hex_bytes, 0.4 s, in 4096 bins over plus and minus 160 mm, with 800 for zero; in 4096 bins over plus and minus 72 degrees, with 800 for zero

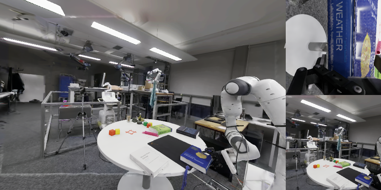R 530 534 811, -76 52 39, -37 -84 39, 87. Camera 548, 1 7 100, 100 -8 0

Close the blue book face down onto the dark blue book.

83E95F6CB79C8027E0405
